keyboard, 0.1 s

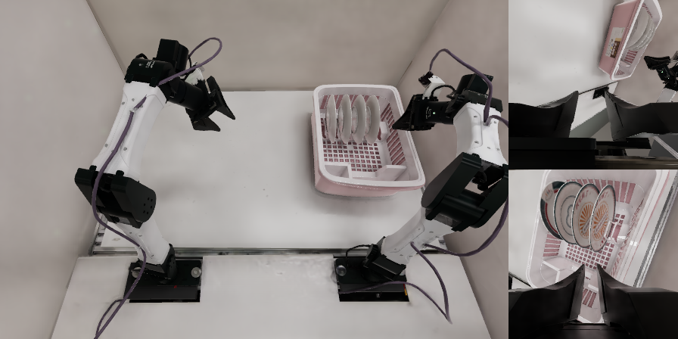R 448 633 512, -38 69 62, 92 27 27, 23. L -90 548 458, 56 77 30, 76 -62 19, 58. Camera 843, -1 88 48, 100 1 0

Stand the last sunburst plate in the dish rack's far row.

esc
